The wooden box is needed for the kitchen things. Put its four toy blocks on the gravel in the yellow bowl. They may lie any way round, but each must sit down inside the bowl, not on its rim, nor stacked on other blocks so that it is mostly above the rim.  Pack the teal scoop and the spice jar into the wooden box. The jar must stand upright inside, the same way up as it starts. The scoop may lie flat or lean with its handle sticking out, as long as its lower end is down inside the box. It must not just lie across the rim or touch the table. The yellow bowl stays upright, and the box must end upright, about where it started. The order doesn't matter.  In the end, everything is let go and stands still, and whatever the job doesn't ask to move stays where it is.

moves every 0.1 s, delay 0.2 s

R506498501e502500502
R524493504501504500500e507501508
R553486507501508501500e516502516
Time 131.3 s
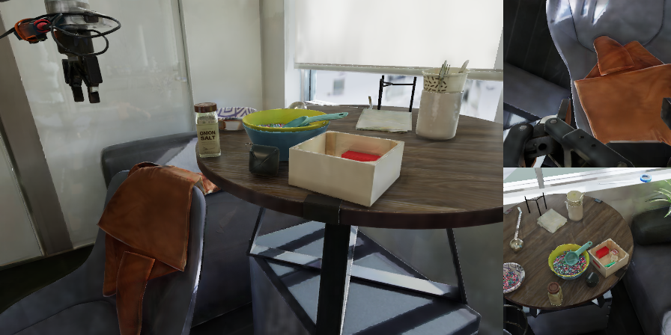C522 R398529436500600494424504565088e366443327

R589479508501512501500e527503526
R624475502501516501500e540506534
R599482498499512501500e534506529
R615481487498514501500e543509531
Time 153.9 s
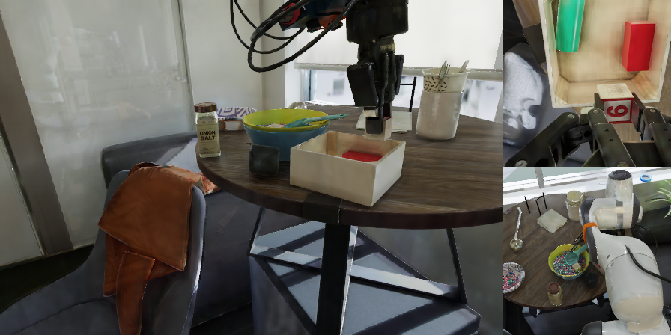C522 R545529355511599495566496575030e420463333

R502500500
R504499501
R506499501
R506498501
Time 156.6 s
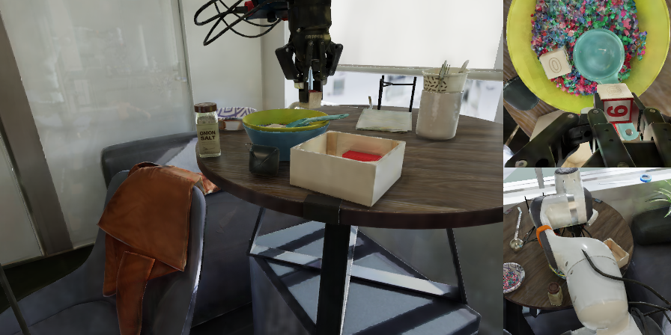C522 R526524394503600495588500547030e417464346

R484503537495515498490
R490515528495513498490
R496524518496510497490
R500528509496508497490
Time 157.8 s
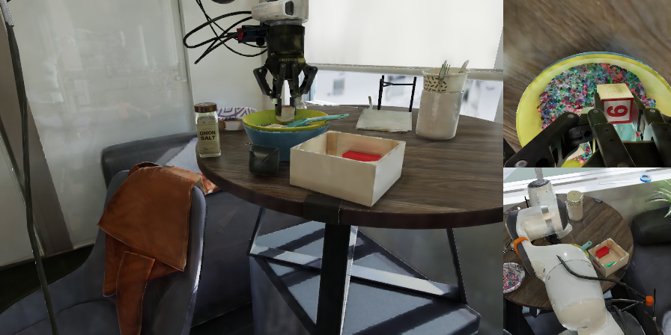C522 R517535411499600491596504528030e416468353

R503513499498502495490
R503510499498502495490
R502507499498502495490
R502504500498502495490
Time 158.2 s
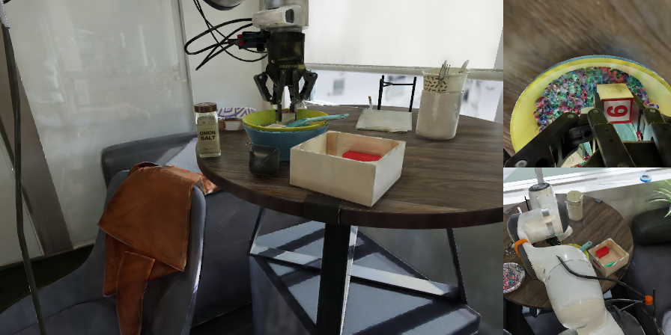C522 R517538411499600491596504528030e416468353

R502502500498502495490
R503502500498502495490
R503502499498502495490
R501502499499502496490
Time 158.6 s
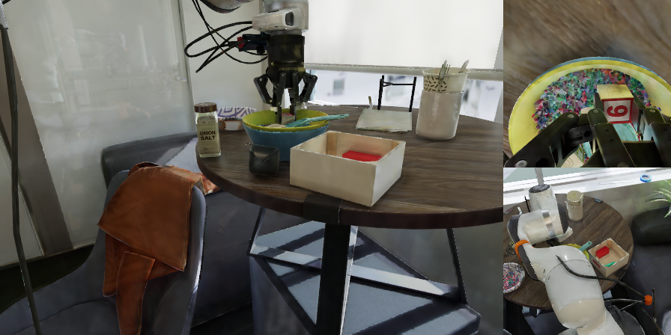C522 R518539411500600490596503528030e416468353

hold
R497498498
R497498498
R498499499
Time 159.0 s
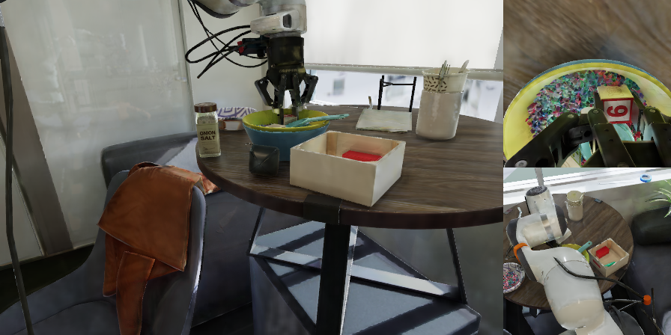C522 R518539411503599489596500527030e415467353

hold
hold
hold
hold
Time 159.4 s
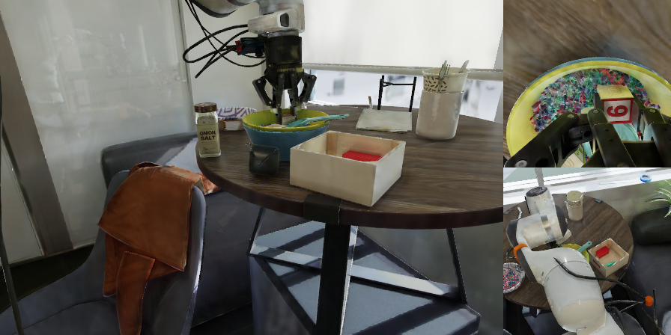C522 R518539411503599489596500526030e414466353

hold
R501499500500500500514
R501498500500500500511
R501497500500500500511
R501496500500500500505
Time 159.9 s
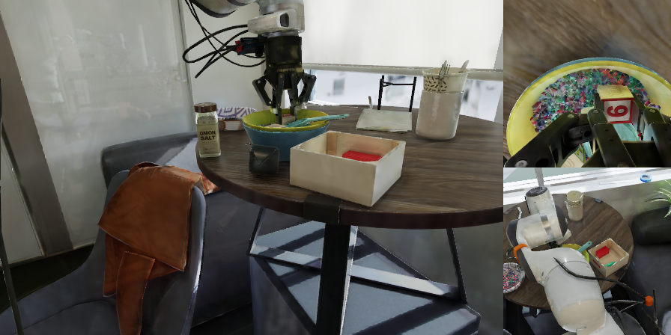C522 R517539411503599489596500526035e414466353

R501484500
R501472500
R502469485501496502500
R501471470501492504500
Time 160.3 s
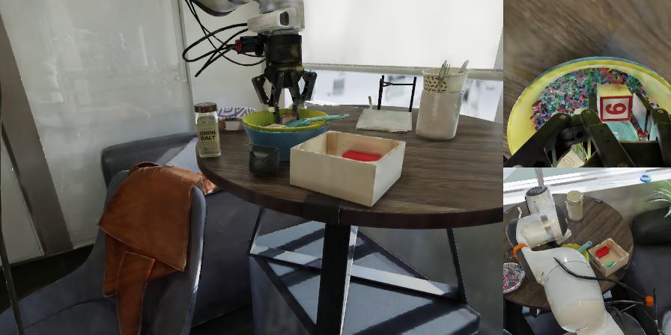C522 R518537411504599490596499526041e414465352

R500477461501489505500
R498486454502487506500
R494494452504485507500
R491499452505483508500
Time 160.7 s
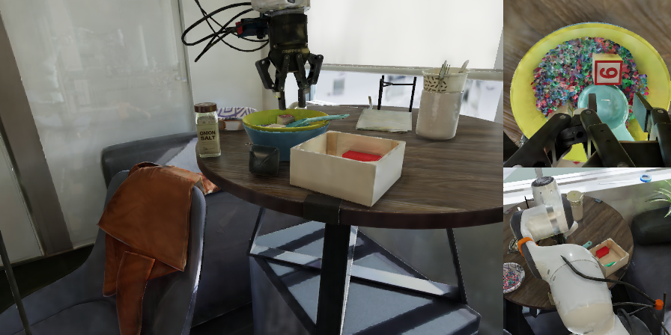C522 R521529404505599491595498531041e413463349

R491501454506482508500
R492502455507482507500
R493503458508482506500
R494503459509482505500
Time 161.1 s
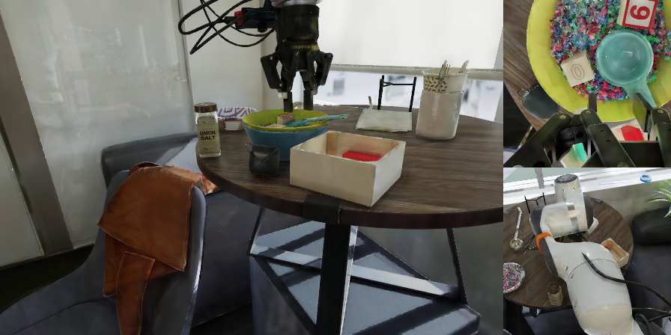C522 R521528386500600493589503546041e411459342

R495504459509482505500
R496504459509482505500
R497504460509483504500
R498503464509485503500
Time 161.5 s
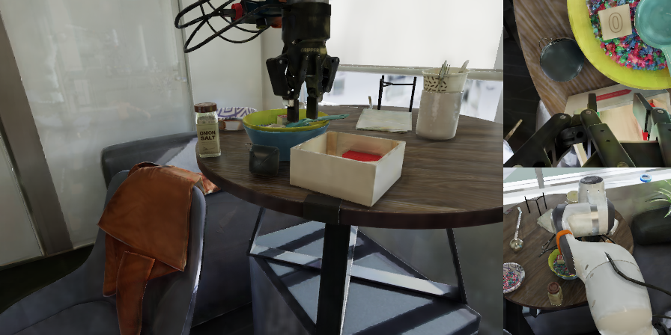C522 R520529372496600497580505560041e409456336

R498503469508487502500
R498502476507489502500
R498501484506491501500
R499500488506493501500
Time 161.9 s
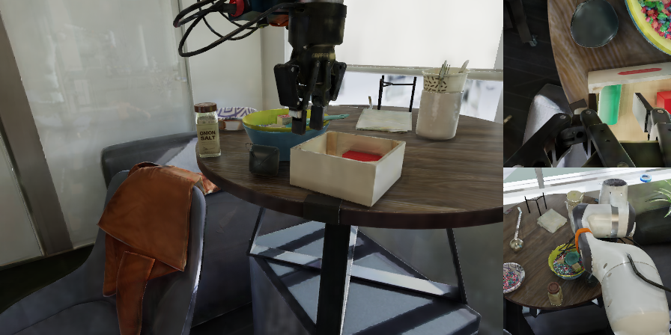C522 R520531361494600501573504569041e408455332

R499500491506494501500
R500500492505494501500
R500500492505495500500
R501499493505495500500
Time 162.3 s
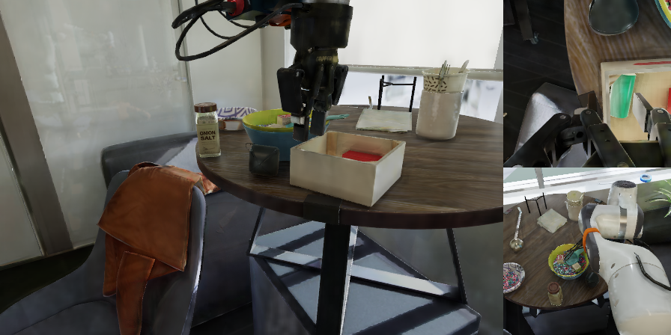C522 R520531355492600502568503573041e408454330

R500499493505496500500
R501499493505496500500
R501499495505496500500
R501499498505497500500
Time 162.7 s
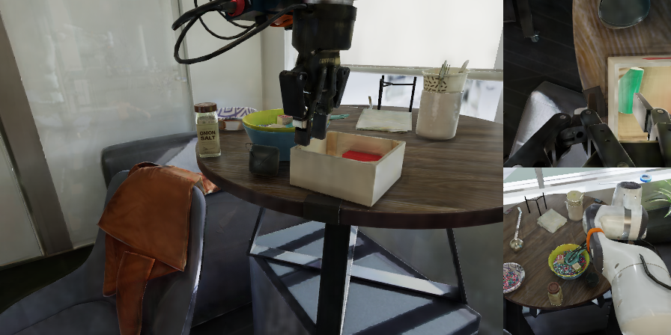C522 R520532353492600503567503575041e408454329

R501498500505498500500
R501498502504498500500
R501498502504498500500
R501498502504498500500
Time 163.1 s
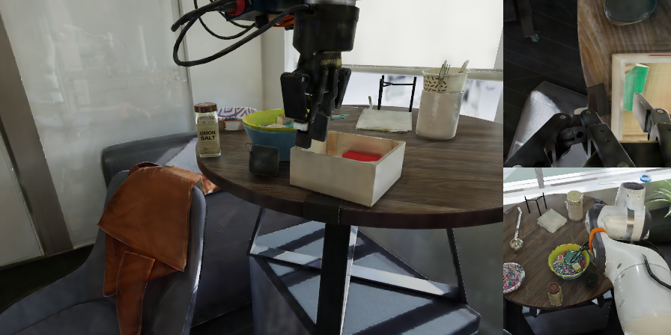C522 R520532351492600503566503575041e408454329

R501498502503498500500
R501498501
hold
hold
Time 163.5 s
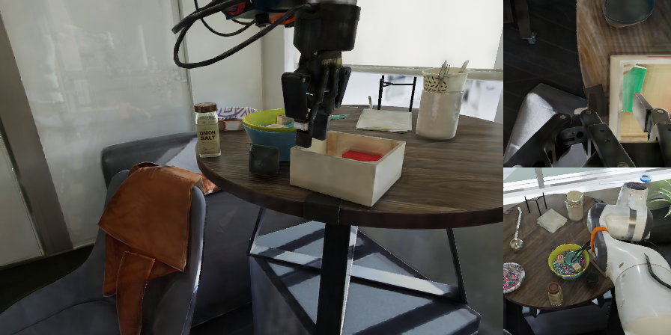C522 R520532352492599506565500576041e408454329

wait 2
R500508502
R499517502
R499522501
R498524500
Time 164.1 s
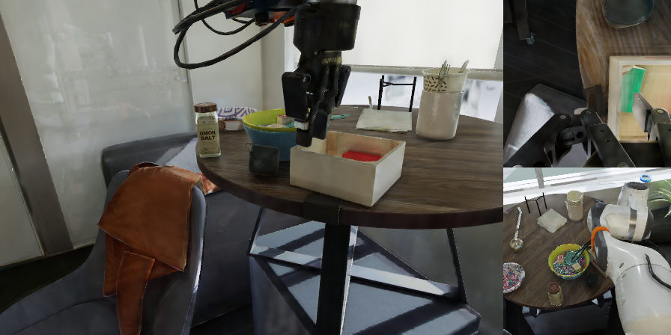C522 R520532352492599507564500577041e407454329

R496521496
R494517493
R495514493
R496512495
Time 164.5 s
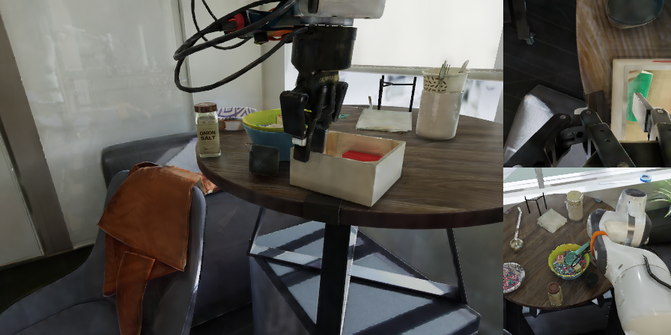C522 R519538352492599507564500577041e407454329

R497510497
R497510499
R497511500
R498512500
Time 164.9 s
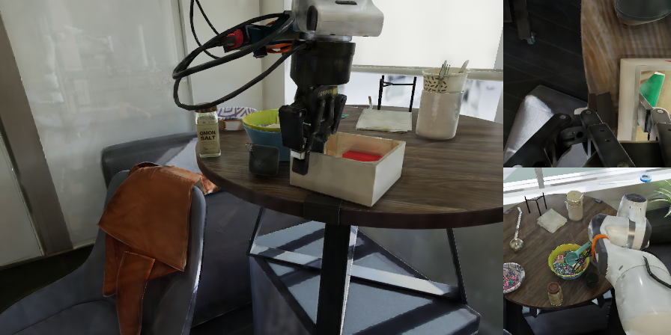C522 R519542350492599506564501577041e407454329

R498512500
R498512500
R499511500
R499510501
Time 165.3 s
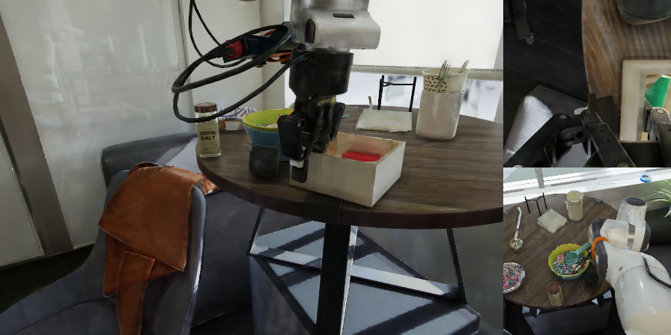C522 R518545350492599506564500577041e407454329

R500509501
R501508502
R503507504
R505506506
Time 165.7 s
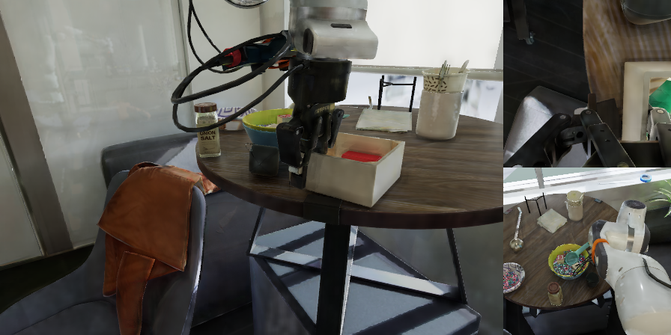C522 R518547350492599507564500577041e407454329

R508506510
R511505512
R514505514
R518504515
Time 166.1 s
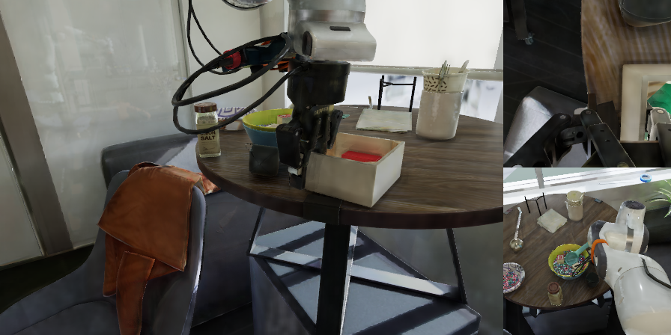C522 R518547352492599507564500577041e408454329

R518504514
R517504513
R514491510
R511478507
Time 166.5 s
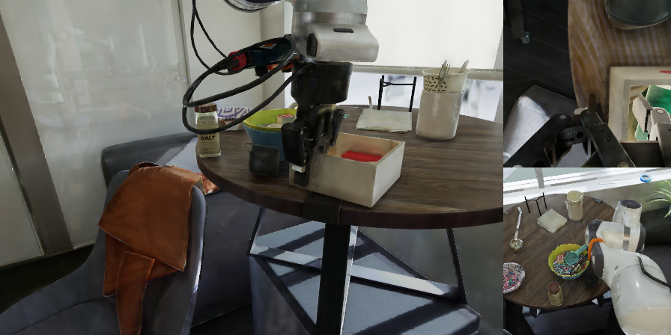C522 R521548355493599507563499578041e409455330

R508465505498504502500
R505457504496505502500
R510460507491510501500
R515465510485514499500
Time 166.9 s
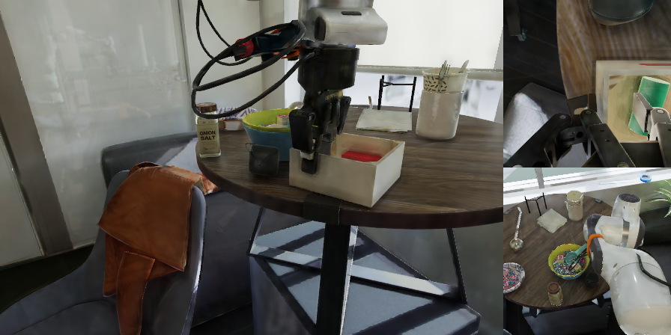C522 R523540356494600507563498577041e410456331

R517478509483514499500
R518491508485511499500
R517502504488509500500
R517506499489508501500
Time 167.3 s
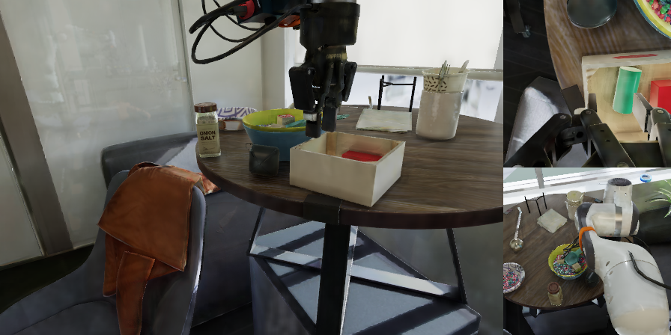C522 R526530361498600499571502571041e411457333

R515505496490508501500
R515503497490507500500
R513501498490507500500
R509501498491506501500
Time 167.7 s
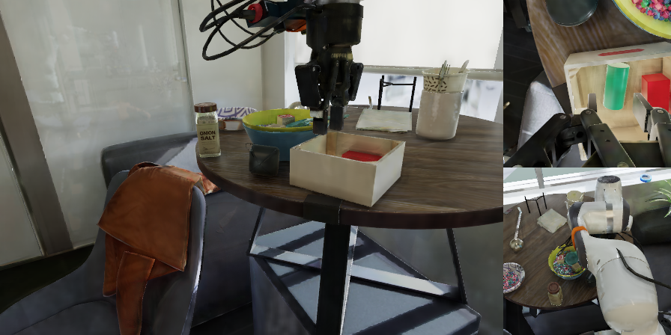C522 R530531363499600494574505567041e414459336

R507501496493505501500
R505501494494504501500
R504501493494503501500
R503501493494503502500
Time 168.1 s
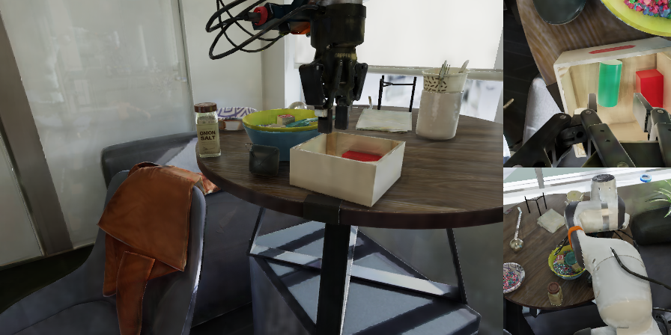C522 R531531364499600491576506565041e416461337

R503501494494503502500
R503501496496503501500
R503501498497502500500
R502500499
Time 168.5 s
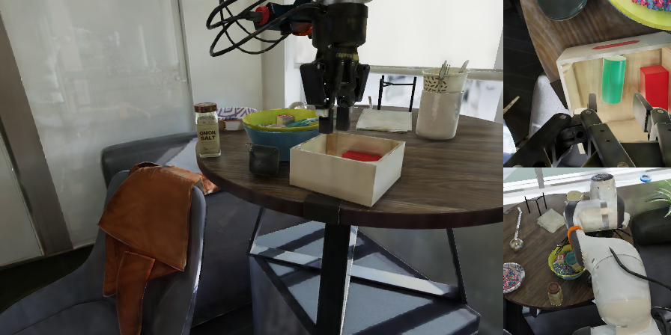C522 R531531362498599488577509564041e417462338

hold
hold
hold
hold
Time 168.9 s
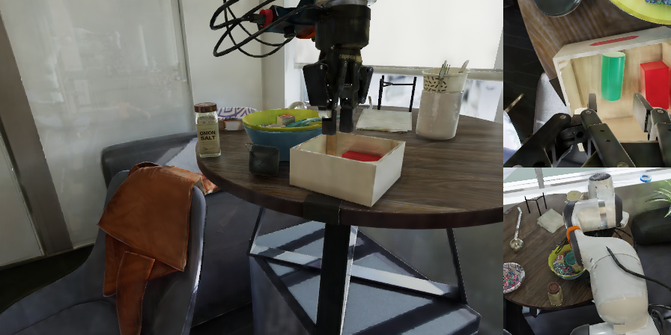C522 R532532362498599486578511562041e418463338

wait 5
R500508499503500500500
R501516499505500499500
R501524499505500499500
R502530501505500499500
R501530504505499499500
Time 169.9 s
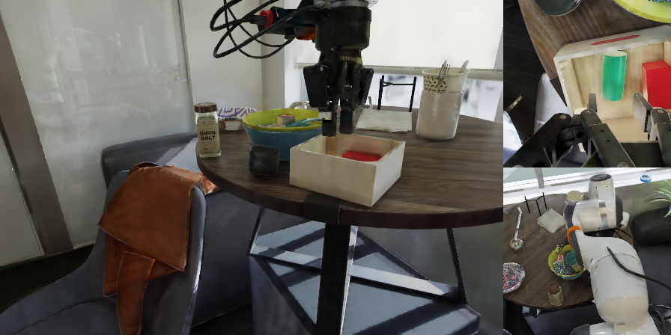C522 R532533361498599486578511562041e419463338

R501528506505499499500
R501525507505499498500
R502519507505500498500
R502516507505500498500
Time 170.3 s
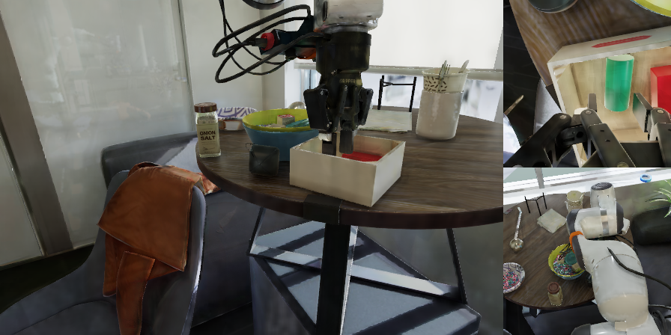C522 R532542360497599486578511562041e419463338

R502514507505500499500
R502514507505500499500
R503514507505500498500
R503515507505500498500
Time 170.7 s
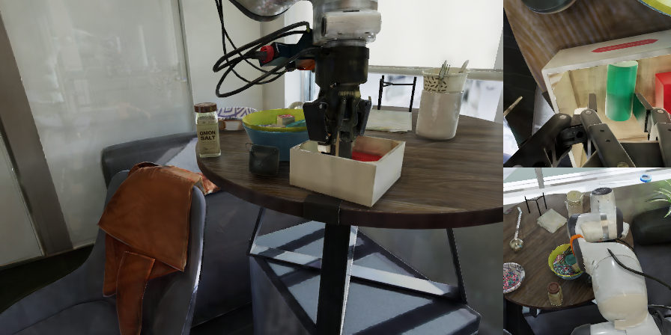C522 R532545360497599486578511562041e419463338

R503514507505500498500
R503510507504500498500
R503507508504500498500
R504505508504500498500
